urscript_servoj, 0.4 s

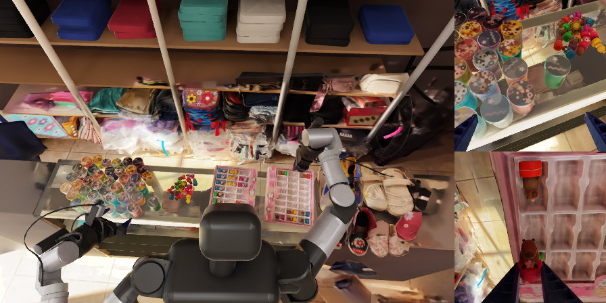R joints -82 -60 57 -50 -93 88 19, 502 -325 73, 6 8 -99, -99 16 -5, 22. L joints 65 50 68 -129 125 53 137, 238 418 168, 74 -31 -59, -38 -92 1, 103. Camera -134 -30 1221, 54 2 -84, 1 -100 -1
servoj([-1.4334, -1.0513, 1.0036, -0.8806, -1.6295, 1.5365, 0.3236]) # right
rq_move(201) # right
servoj([1.1354, 0.8736, 1.1909, -2.2539, 2.1877, 0.9327, 2.3912]) # left
rq_move(0) # left

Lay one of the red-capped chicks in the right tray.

servoj([-1.3799, -1.0747, 1.0028, -0.9816, -1.6195, 1.4847, 0.3799]) # right
rq_move(228) # right
